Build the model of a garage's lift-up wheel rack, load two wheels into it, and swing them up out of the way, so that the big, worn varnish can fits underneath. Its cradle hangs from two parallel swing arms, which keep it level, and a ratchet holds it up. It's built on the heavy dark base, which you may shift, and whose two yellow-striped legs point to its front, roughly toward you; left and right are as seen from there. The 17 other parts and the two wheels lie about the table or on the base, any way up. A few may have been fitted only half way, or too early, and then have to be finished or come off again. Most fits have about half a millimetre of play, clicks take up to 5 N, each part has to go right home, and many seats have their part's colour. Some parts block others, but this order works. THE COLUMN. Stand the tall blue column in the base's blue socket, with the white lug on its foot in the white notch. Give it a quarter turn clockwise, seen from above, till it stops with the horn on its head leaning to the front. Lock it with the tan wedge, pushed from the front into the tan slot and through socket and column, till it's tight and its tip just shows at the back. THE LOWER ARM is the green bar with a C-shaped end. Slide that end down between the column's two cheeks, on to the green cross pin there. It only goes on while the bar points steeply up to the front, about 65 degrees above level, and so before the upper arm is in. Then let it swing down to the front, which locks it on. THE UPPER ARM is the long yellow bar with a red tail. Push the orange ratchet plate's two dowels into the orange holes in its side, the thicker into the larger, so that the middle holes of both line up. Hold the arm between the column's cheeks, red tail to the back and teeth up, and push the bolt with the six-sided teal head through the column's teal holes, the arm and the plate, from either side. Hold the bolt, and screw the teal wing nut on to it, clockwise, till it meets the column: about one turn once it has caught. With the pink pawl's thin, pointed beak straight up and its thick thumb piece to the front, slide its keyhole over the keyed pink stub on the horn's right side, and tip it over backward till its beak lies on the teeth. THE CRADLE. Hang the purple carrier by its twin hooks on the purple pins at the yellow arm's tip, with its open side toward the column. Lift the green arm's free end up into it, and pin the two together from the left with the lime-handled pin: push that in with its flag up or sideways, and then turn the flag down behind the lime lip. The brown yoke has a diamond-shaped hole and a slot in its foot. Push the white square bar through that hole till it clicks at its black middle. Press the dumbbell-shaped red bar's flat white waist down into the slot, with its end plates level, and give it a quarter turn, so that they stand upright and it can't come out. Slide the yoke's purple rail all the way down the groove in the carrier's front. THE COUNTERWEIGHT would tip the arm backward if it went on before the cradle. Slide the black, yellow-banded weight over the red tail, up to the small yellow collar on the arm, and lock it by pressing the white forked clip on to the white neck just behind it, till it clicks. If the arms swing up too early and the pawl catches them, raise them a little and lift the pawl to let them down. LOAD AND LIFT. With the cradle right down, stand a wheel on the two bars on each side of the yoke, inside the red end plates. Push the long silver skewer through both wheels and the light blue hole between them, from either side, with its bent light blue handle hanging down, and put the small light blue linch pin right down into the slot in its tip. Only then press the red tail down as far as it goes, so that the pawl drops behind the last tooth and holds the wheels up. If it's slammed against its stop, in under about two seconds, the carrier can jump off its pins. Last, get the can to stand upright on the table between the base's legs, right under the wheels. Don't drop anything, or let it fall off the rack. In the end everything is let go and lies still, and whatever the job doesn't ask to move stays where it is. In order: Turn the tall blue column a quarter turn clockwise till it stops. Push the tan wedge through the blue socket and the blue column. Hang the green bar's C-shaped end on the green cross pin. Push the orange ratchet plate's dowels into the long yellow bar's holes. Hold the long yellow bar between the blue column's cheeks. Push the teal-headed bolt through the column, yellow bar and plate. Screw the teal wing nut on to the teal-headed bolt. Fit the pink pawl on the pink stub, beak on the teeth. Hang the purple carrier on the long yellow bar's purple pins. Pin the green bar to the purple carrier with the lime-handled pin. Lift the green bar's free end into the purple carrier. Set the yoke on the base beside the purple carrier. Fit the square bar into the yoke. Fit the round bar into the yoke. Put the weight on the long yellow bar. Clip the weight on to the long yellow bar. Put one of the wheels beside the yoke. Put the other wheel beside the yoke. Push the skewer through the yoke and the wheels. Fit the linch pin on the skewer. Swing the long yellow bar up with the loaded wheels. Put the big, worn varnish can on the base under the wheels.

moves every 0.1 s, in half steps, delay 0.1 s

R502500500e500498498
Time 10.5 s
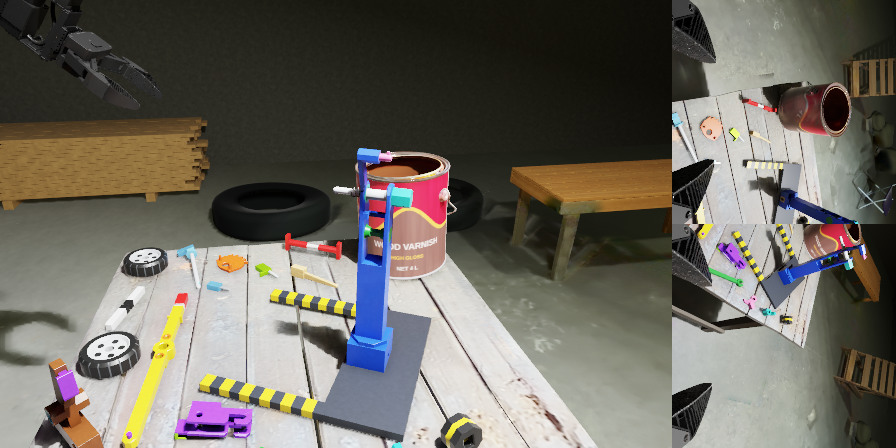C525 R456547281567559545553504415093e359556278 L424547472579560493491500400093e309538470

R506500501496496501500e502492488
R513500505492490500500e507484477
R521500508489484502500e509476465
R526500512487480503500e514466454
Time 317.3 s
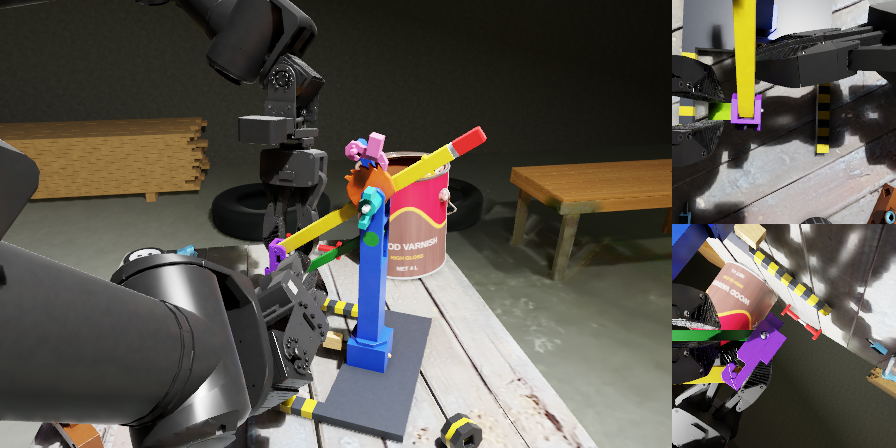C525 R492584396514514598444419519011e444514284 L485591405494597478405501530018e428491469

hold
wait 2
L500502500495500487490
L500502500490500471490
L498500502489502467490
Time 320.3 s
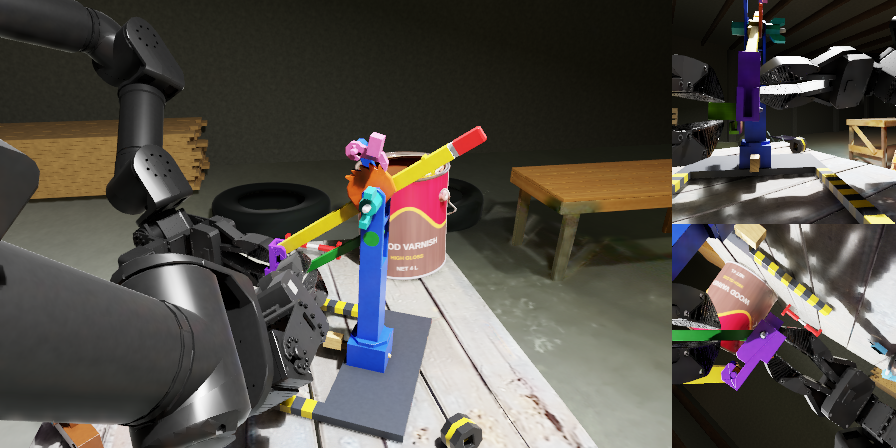C525 R492584396514514598444419519011e444514284 L486591405584501446500600502018e405527489

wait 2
L502500498500500498519
L502500500500500498519
L500500500500500500517
L498502502500500502508
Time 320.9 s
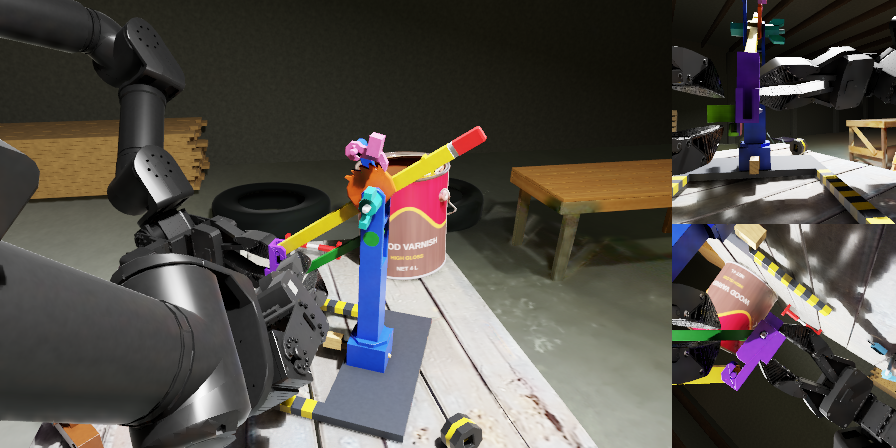C525 R492584396514514598444419519011e444514284 L486591404584500446501600502030e405527489

hold
hold
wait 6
L474502517e485496513
L426502550e452486541
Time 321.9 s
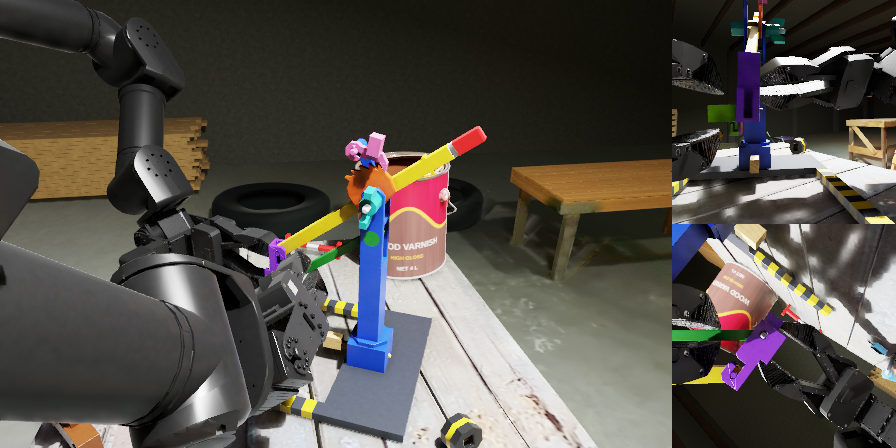C525 R492584396514514598444419519011e444514284 L485591405584500446501600502035e404527490

L412502559e441482547
L447506538e464490527
L486498507
L502494498
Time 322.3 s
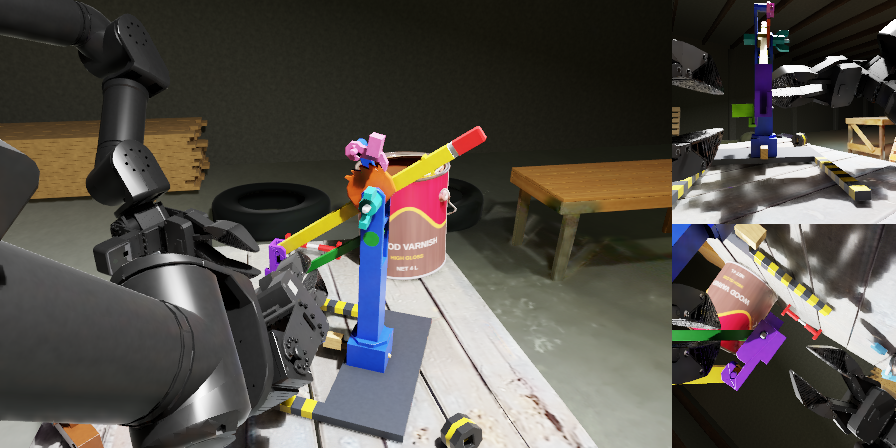C525 R492584396514514598444419519011e444514284 L473592413584501446500600502035e396525495

L502496500
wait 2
R500500500500500500514
R500500500500500500513
R500500500500500500511
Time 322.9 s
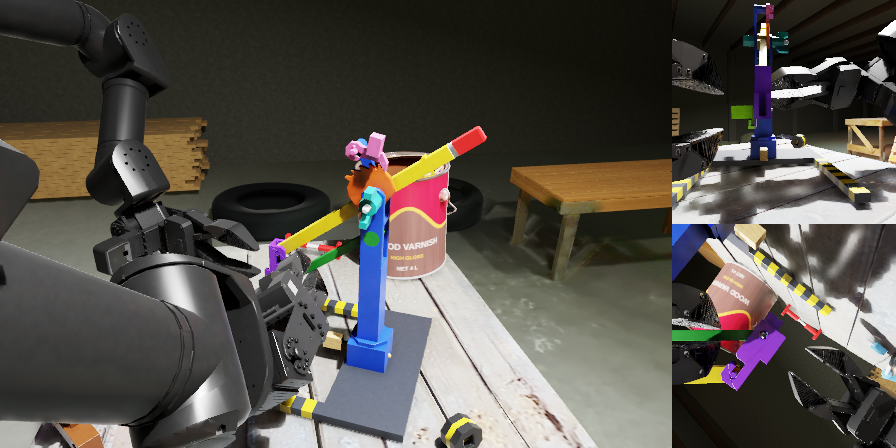C525 R492584396514514598444419519011e444514284 L473591413584501446500600502035e396525495

R502496500502502498505
R502496500
hold
R504498499
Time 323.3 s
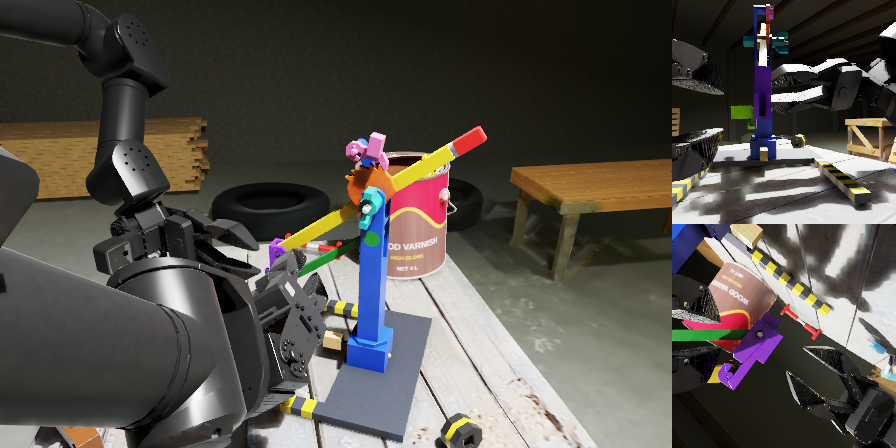C525 R492584396514513598444419519022e443515283 L473591413584501446500600502035e396525495

R504498499
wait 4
R496496469e490490479
R488488412e469478444
R485486397e459474434
R494492441e475486462
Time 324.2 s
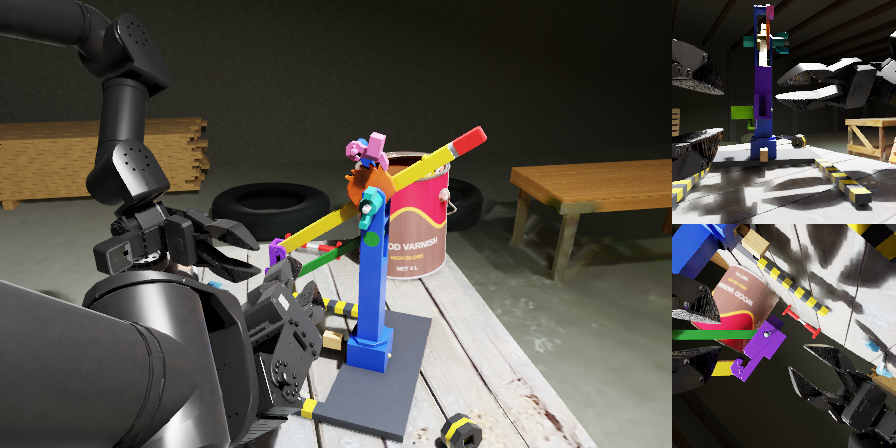C525 R491583386514513598444419519023e441513278 L473591413584500446501600502035e396525495

R496494491
R497494505
R497496505
R497496505
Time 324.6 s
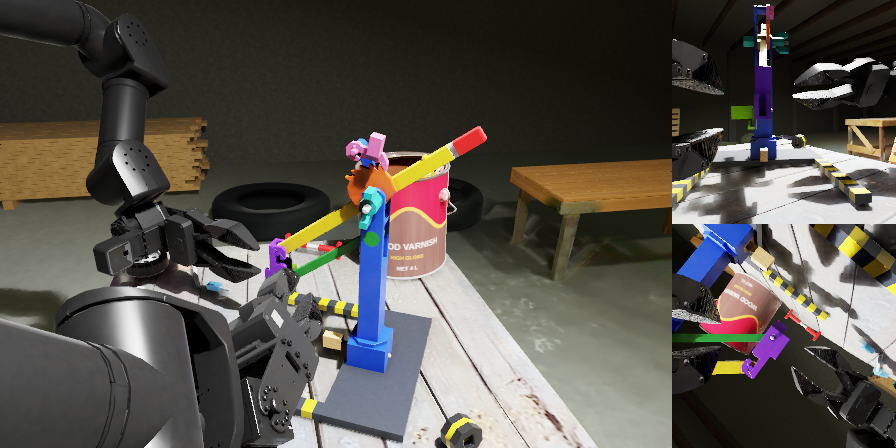C525 R490582381515513598444419519023e438511274 L473591413584500446501600502035e396525495

hold
hold
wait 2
R500476500
R500450500
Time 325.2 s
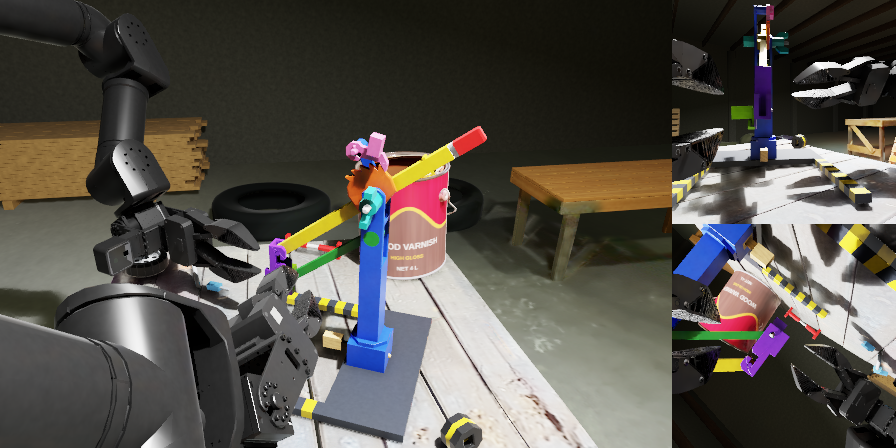C525 R490581382514513598444419519023e437511274 L473591413584500446501600502035e396525495

R505434497
R505432497
R504458499
R504482499
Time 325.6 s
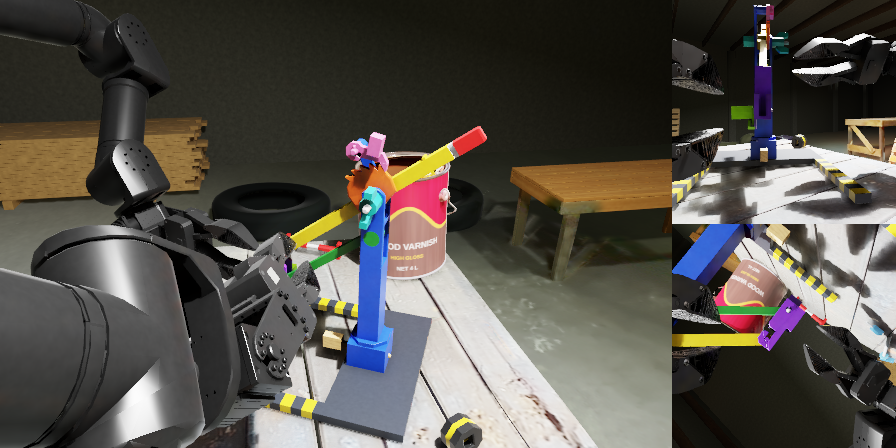C525 R490571382514514598444419519023e435506270 L473591413584500446501600502035e396525495

hold
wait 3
R483498513498496500500e502498502
R437492548494478499500e512488513
R369482589487454493500e527472526
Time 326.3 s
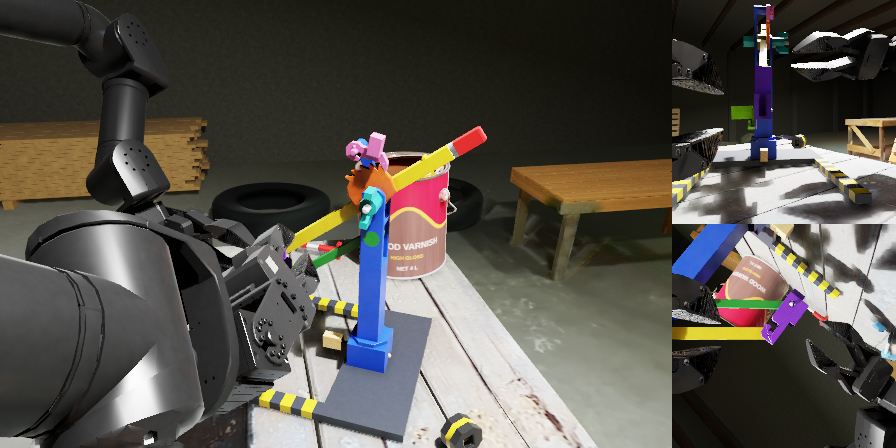C525 R487569384511514598443420518023e436504270 L473591413584500446501600502035e396525495

R310478607477434485500e538456541
R263488589467418475500e542440552
R244510540459408463500e540424562
R257536477452404447500e535410569
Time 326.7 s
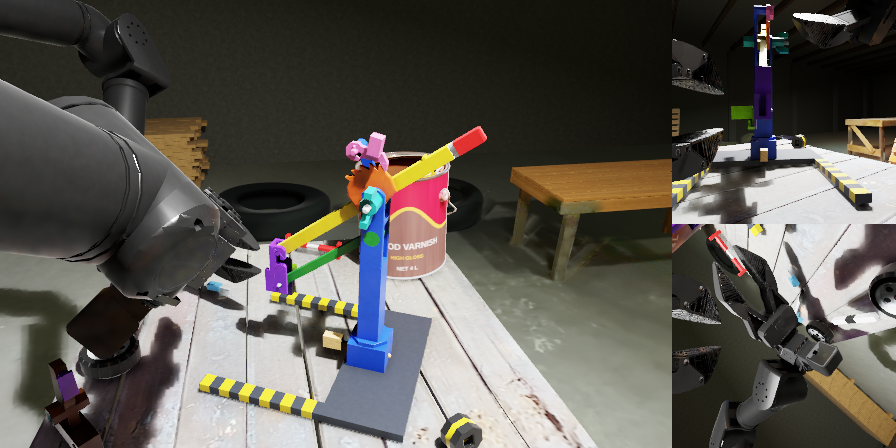C525 R447569400468536588429430502023e442494278 L473591413584500446501600502035e396525495

R305560416449404432500e524400572
R372570369451406422500e511394574
R448566350456412417500e499394573
R511548353462420416500e488400569
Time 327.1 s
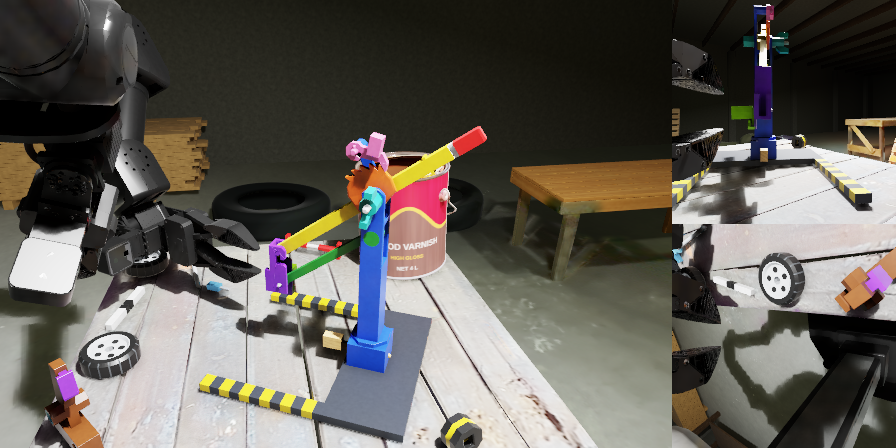C525 R414580385452577543412461472023e447478291 L473591413584500446501600502035e396525495

R551522376471430422500e481412561
R565500407479442434500e477426552
R558490439486456452500e479444541
R536490467492472472500e486468526
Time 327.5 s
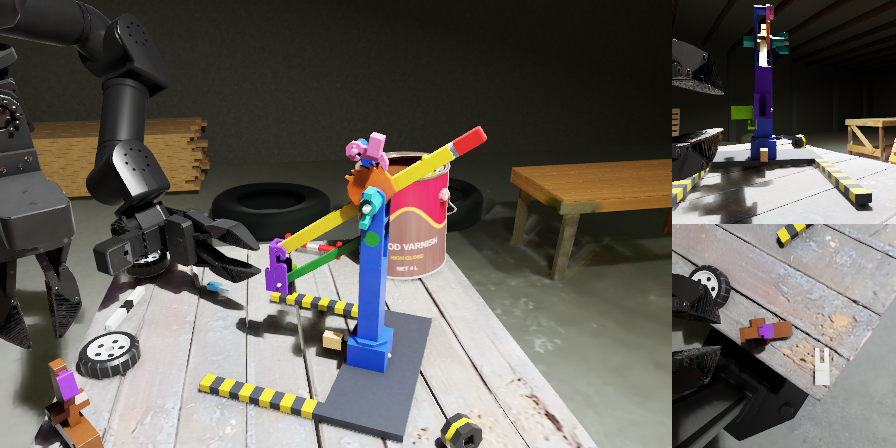C525 R423587358494600506427499432023e443460303 L473591413584500446501600502035e396525495

R515494487496488489500e494486511
hold
hold
hold
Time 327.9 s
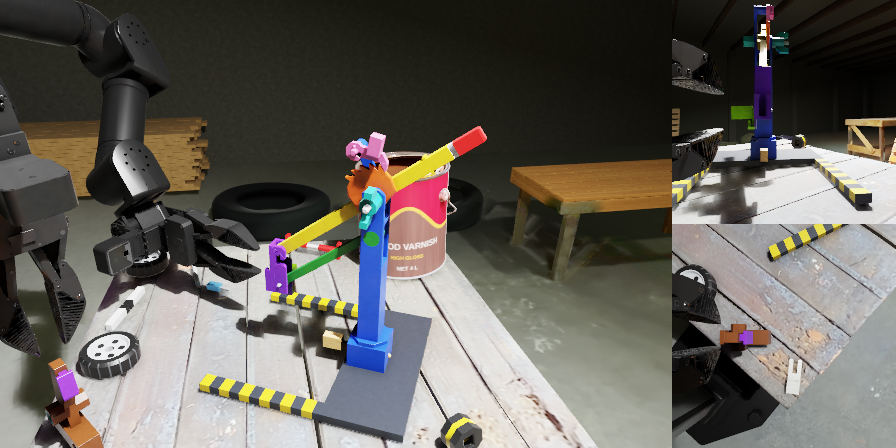C525 R426585355502600503433504426023e442456306 L473591413584500446501600502035e396525495

hold
R500512500500500500507
R500522500500500500507
R498528500500502500506
R498526498
R496518497
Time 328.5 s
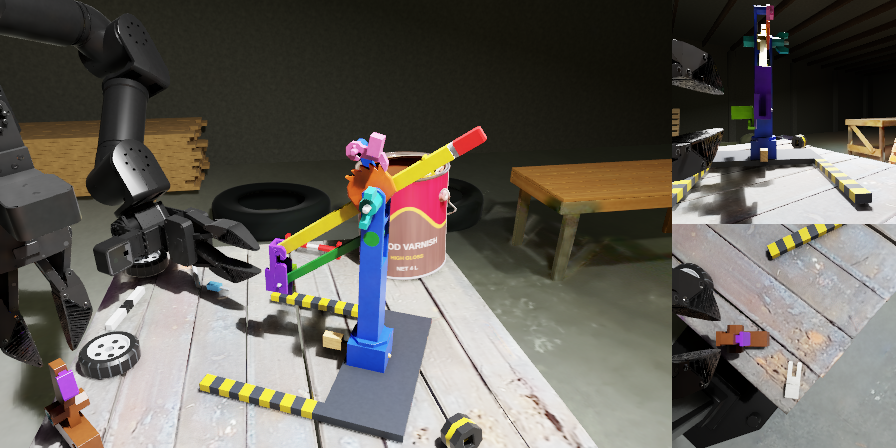C525 R426589356503600504433505426029e443458308 L473591413584500446501600502035e396525495

R498516498
R500518500
R498520500
R498518500
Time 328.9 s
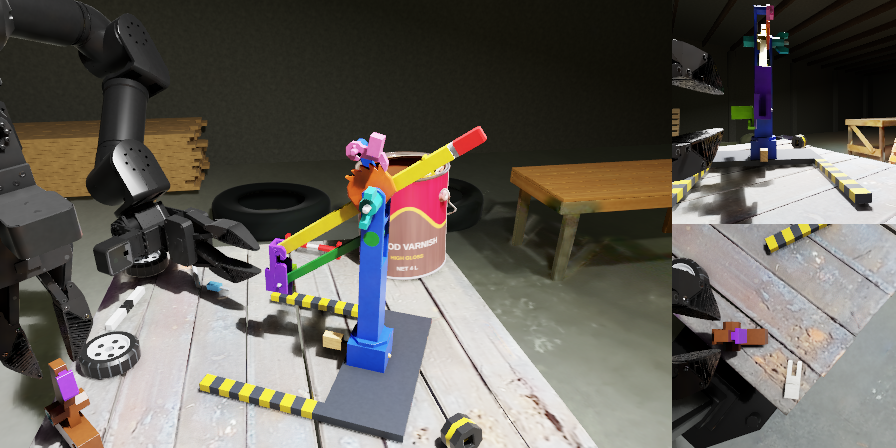C525 R426592355503600503433504426030e446462310 L473591413584500446501600502035e396525495

R500516500
R500514500
R500512500
R500510500
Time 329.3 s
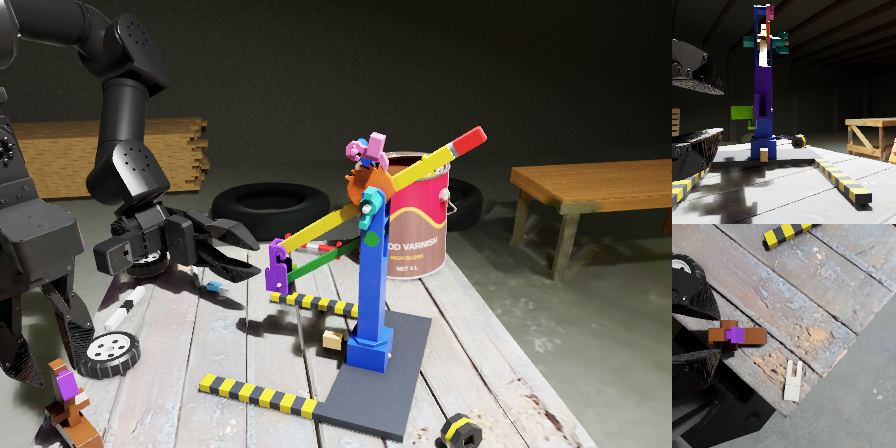C525 R426595355502600503433504426030e447464311 L473591413584500446501600502035e396525495

R500510500
R500510500
R500510500
R502508500
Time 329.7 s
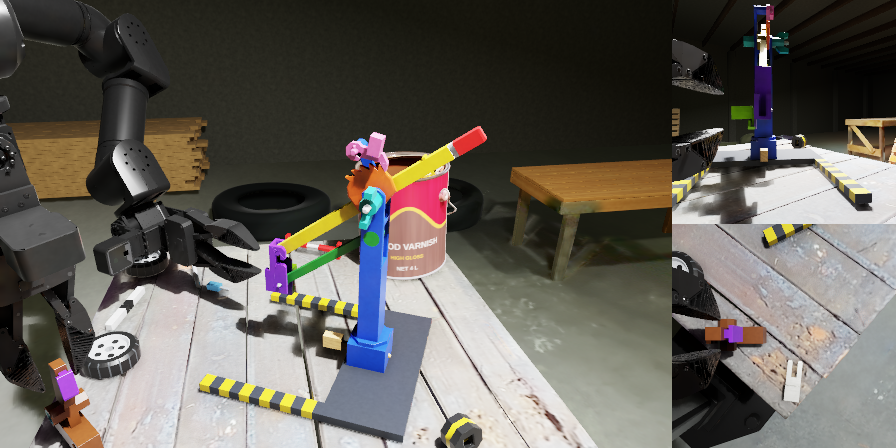C525 R426597355502600503433504426030e448465312 L473591413584500446501600502035e396525495

R502508500
R502508500
R500508500
R500506500
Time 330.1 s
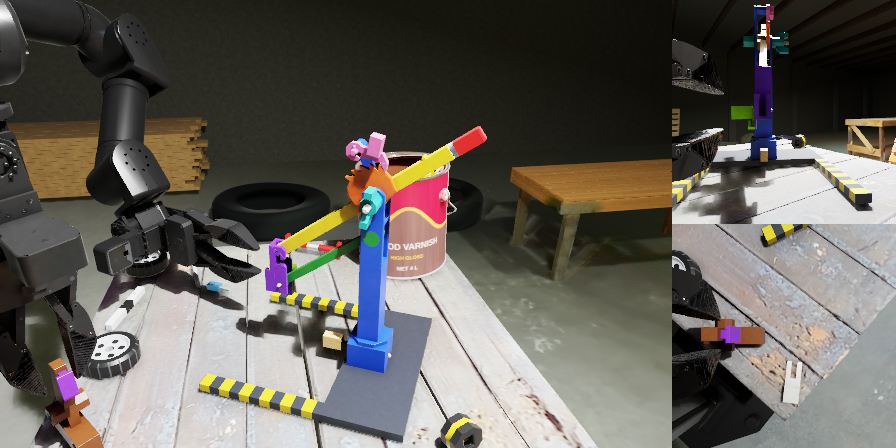C525 R426598355502600503433504426030e449467313 L473591413584500446501600502035e396525495

R500506500
R502506500e507518495
R502506500e507518495
R497506504
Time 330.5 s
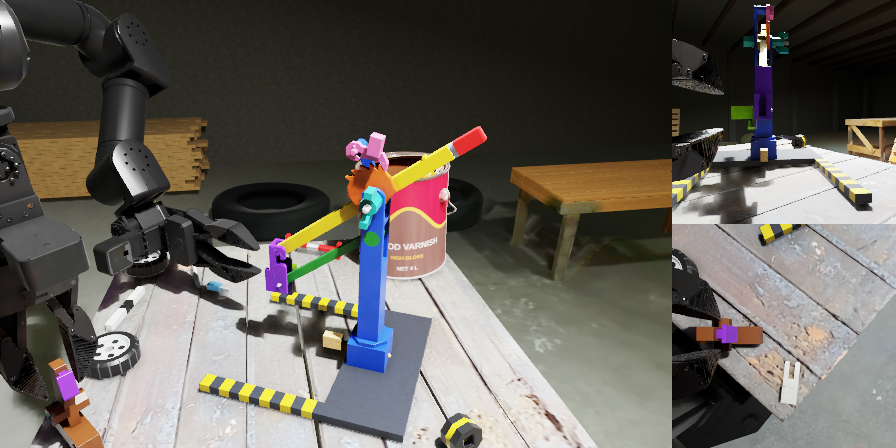C525 R426599355503600503433504426030e449468313 L473591413584500446501600502035e396525495

R500506502
R500506502
R500506500
R500508500
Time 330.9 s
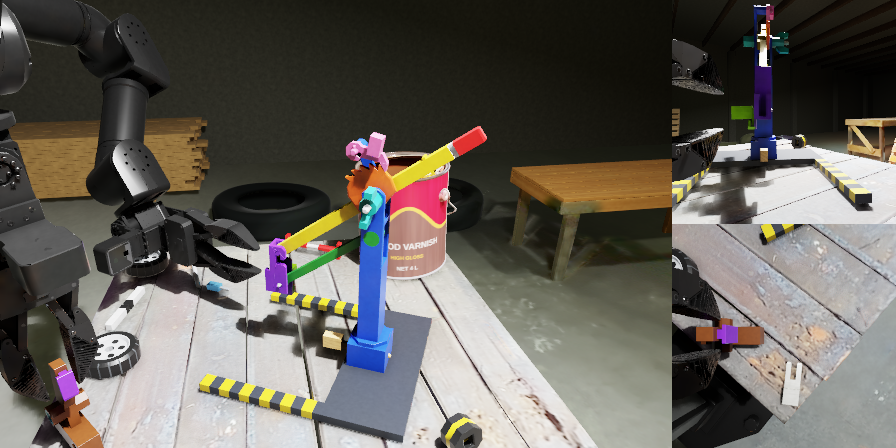C525 R426600355502600503433504426030e450469312 L473591413584500446501600502035e396525495

R502506500
hold
hold
hold
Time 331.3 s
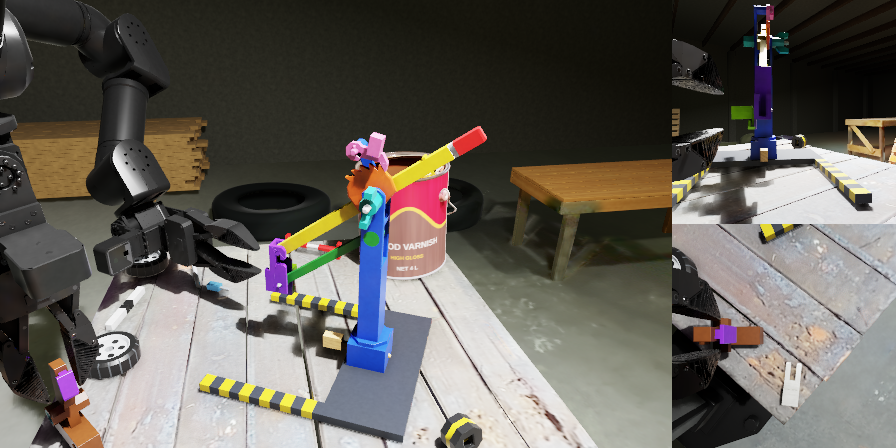C525 R426601355502600503433504426030e450470313 L473591413584500446501600502035e396525495

hold
R500500500498500500470
R500500500498500500470
R498500502500500500478
R500500500500500500489
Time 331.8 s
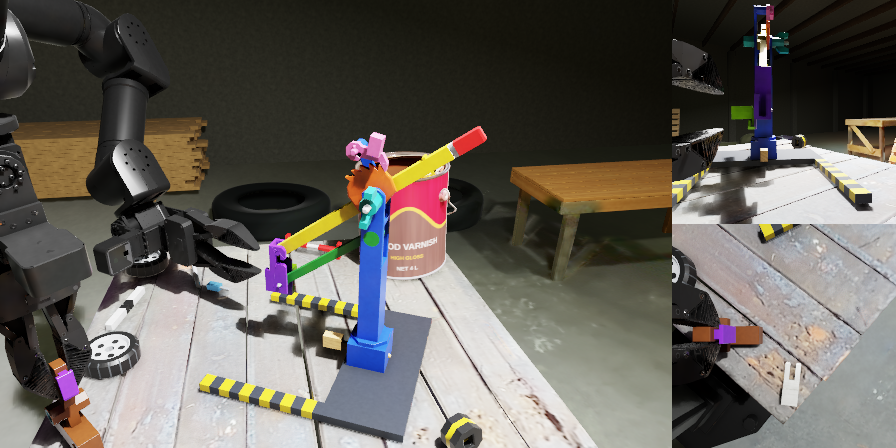C525 R426601355503600502433504426012e450470313 L473591413584500446501600502035e396525495

R500500500500500500489
R500500500500500500489
R500488500
R500474500
R500442500
R502416500
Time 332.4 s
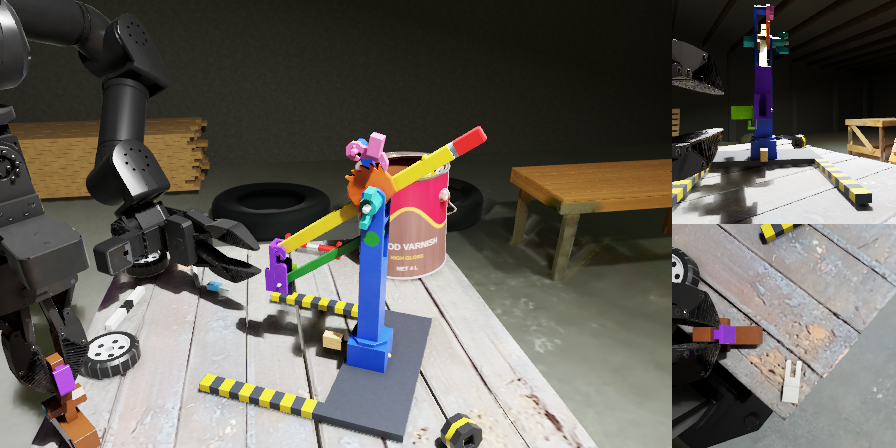C525 R426599355502600502433503426012e449469312 L473591413584500446501600502035e396525495

R507442504
R509478506
hold
hold
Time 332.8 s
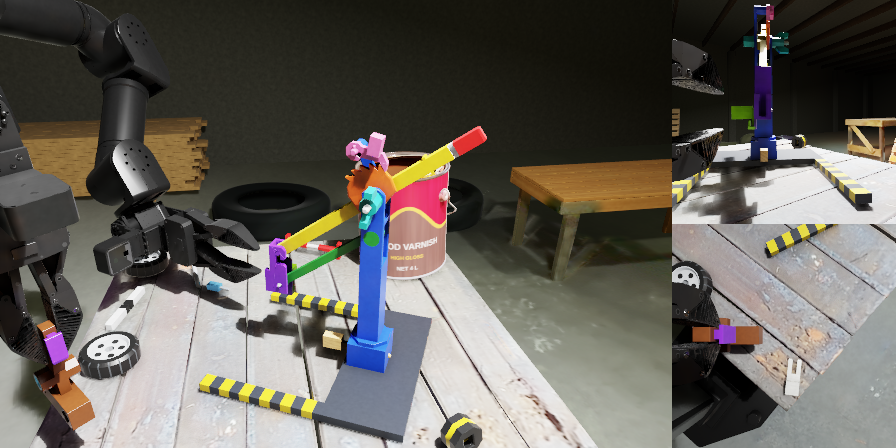C525 R426589355502600503433503426012e444460307 L473591413584500446501600502035e396525495

L504500501e502500500
L513504505501496506500e504496499
L527510510503490513500e511490498
L537510510505486517500e517486495
L539514510505484524500e522480494
L536518512506482530500e524474495
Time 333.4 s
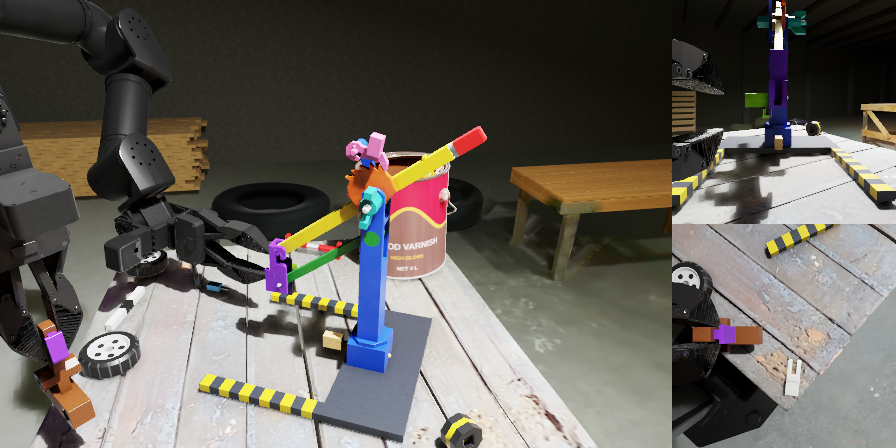C525 R426588355503600503433504426012e444460307 L479595416588512454489599505035e399522495

L530522512505482536500e526470493
L516526512506482540500e528466492
L496530509507482544500e530462492
L473534502508486551500e529458490
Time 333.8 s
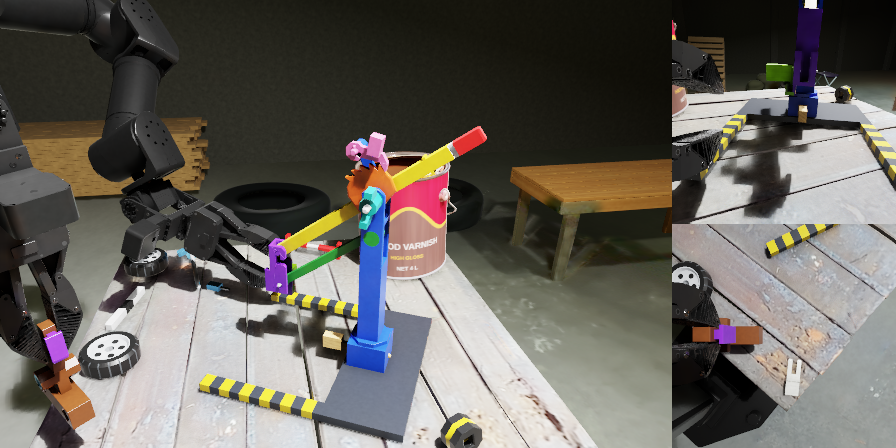C525 R426588355503600502433504426012e444460307 L482603421586540469460592506035e403516494

L451532498509490553500e526456491
L430526502511490555500e524452491
L406522499510494557500e525452489
L390512499511496555500e521450490
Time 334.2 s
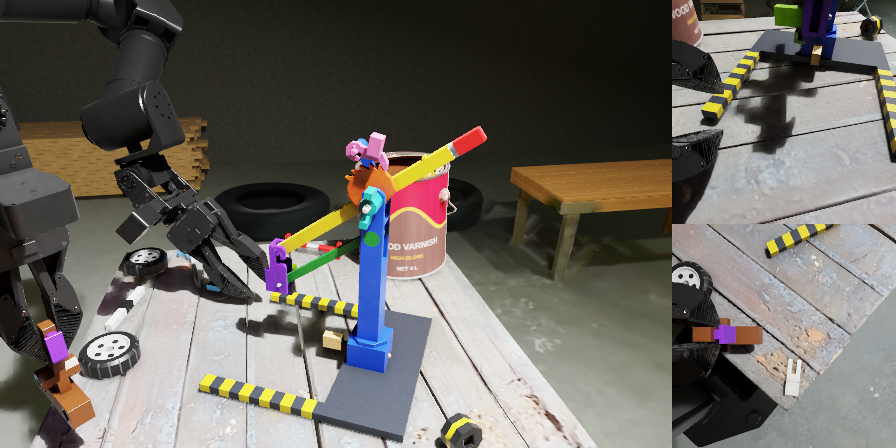C525 R426588355503600502433504426012e444460307 L469612423565574481426567506035e409508492

L376502507513498554500e519450490
L371492510514500552500e515452489
L372484514512502550500e512454490
L380478518513502544500e508460491
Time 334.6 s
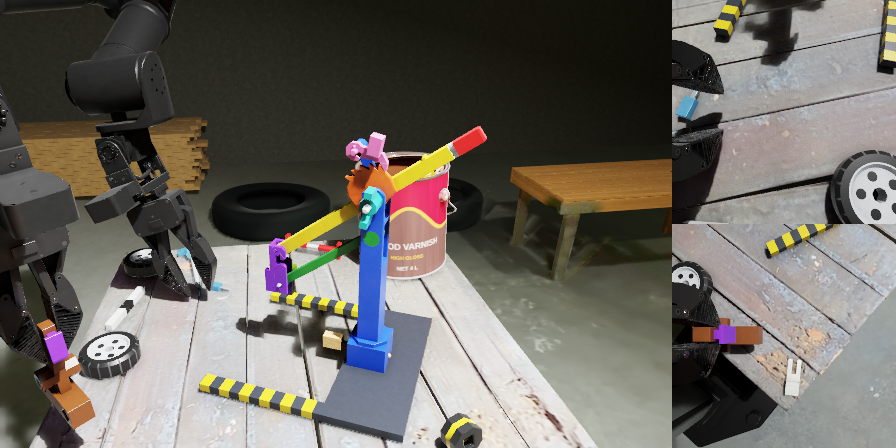C525 R426588355503600502433504426012e444460307 L445614426534593489407535508035e412500490

L393474522513502537500e508466491
L410474518510504531500e506472493
L436478515510502521500e506478493
L459486510505502513500e505488495
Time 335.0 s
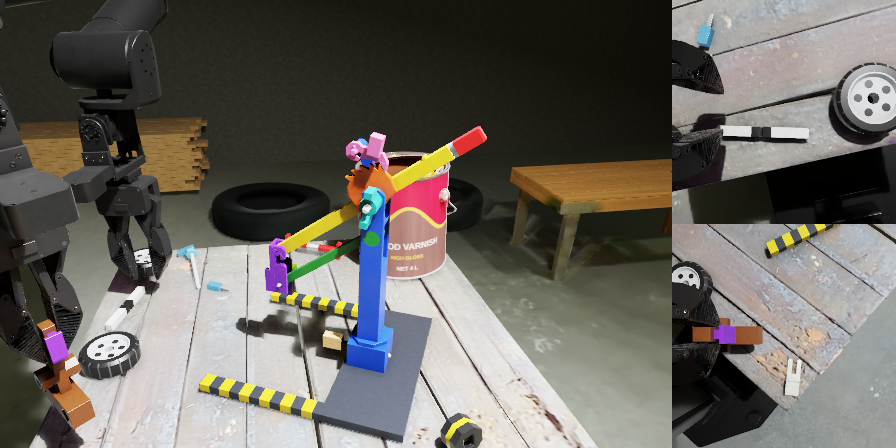C525 R426588355503600502433504426012e444460307 L421609431504600498401504510035e413493489

L488492499e500494498
hold
L496500501
hold
